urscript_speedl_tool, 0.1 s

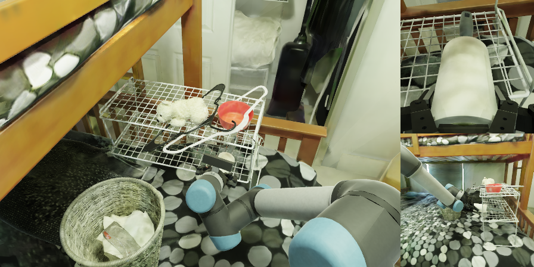R 72 772 711, 25 54 81, 93 9 -35, 55. Camera 989, 0 65 76, 100 0 0

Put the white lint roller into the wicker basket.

speedl(in_tool([-0.012, 0.025, -0.054, 0.01, -0.14, -0.06]), a=5)
rq_move(209)
